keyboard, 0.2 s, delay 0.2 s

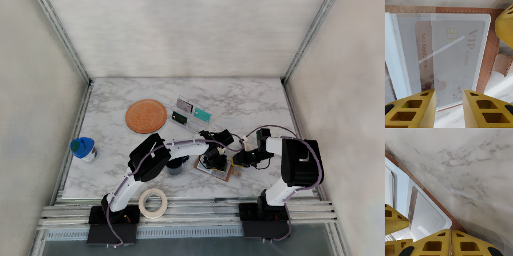R 215 958 384, -65 76 1, 76 65 3, 0. L 146 950 351, 34 93 -16, 87 -37 -33, 22. Camera 970, 2 86 51, 100 -2 0

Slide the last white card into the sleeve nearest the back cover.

L> a1 r1 w2 k1 l3 x1
